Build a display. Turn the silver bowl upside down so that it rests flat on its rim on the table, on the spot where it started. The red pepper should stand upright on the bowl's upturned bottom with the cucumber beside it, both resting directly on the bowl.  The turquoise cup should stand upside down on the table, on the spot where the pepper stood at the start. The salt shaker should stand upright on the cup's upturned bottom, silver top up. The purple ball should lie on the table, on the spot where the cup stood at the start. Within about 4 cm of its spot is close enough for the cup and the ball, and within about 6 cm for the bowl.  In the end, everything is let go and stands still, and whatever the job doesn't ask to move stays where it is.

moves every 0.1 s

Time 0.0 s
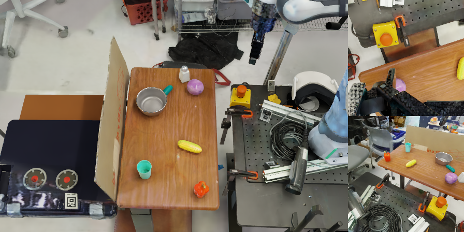C559 R565741451494598483472482406088e675655409

R490505499503502501500
R480511497506504501500
R467518495509506502500
R460523494511508502500
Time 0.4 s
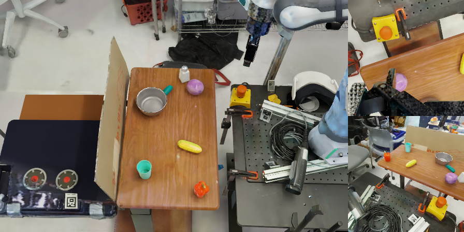C559 R560743450492599488469486406088e673654409

R462523495511508502500
R461524497511508502500
R460524498512509503500
R458525498513509503500
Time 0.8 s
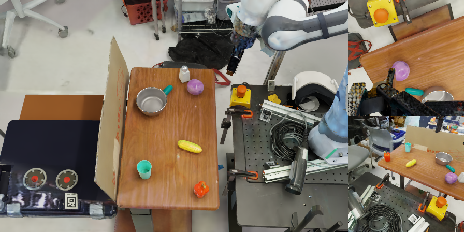C559 R548750447488599499462495407088e664651409

R469519499510507502500
R468519499510507502500
R465519501510508503500
R459520501512509504500
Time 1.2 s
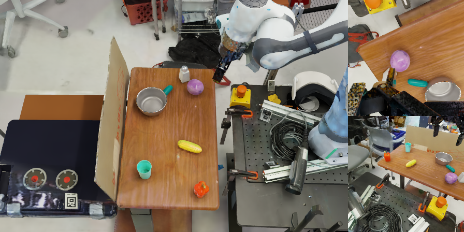C559 R539755446486599508457501410088e656650409

R468516502509507503500
R466517503509507503500
R462517504510508504500
R456519504512509505500
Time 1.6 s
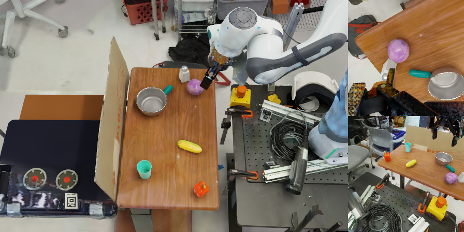C559 R530761444484597518451508413088e647648409

R465515502509507503500
R462518501508507504500
R459518502509507505500
R453520502510508506500
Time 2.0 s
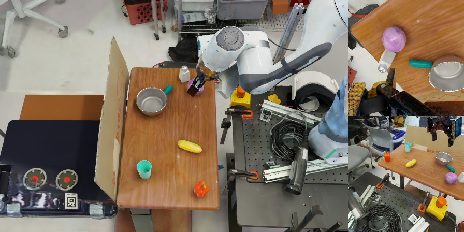C559 R519766443481593530444515419088e634649411

R463516501507506505500
R460518500507506505500
R457519501508507506500
R452520500510508507500
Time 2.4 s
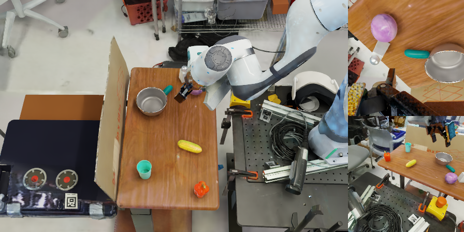C559 R509771442478589539438519423088e623651414

R462517500507506505500
R461519500508507504500
R460518500510508505500
R455519499512509506500
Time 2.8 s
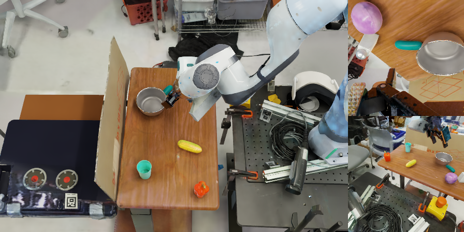C559 R501777441476586545434520428088e612654417

R463515498509507505500
R461517499509507505500
R459517501510507506500
R458517503512507506500
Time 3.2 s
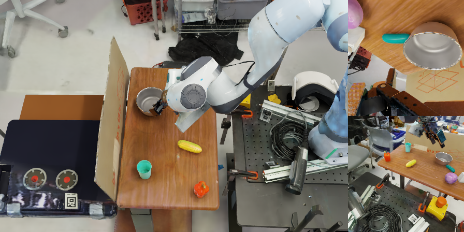C559 R489782439474580554428522434088e600660417

R467513502509505505500
R470513502508505504500
R473510504508505504500
R474507505508505504500
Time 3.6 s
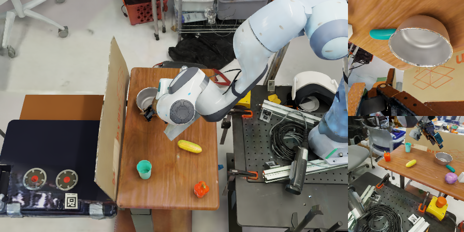C559 R482787438474576560424522439088e592666416

R476507503507504504500
R481505503506503504500
R484504504506503503500
R486503505506503503500
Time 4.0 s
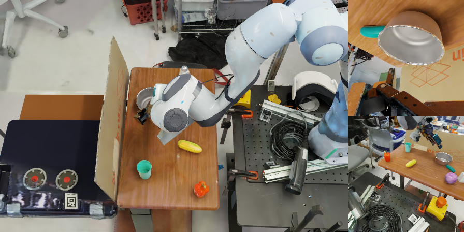C559 R477789438473573563422522441088e587670415

R486502504506502502500
R487502504506502502500
R487502503505502502500
R489501504505502502500
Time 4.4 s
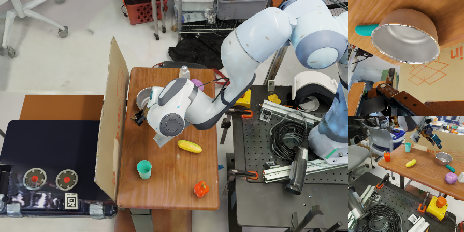C559 R475790437473571565421522443088e585672415

R492500504504502502500
R494499505504502502500
R496498505504501501500
R497497505504501501500
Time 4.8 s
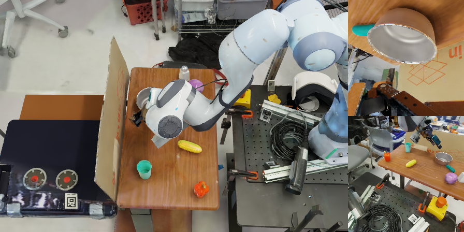C559 R473791437473570566420522444088e584673414

R497497505504501501500
R498498503
R498499502
hold
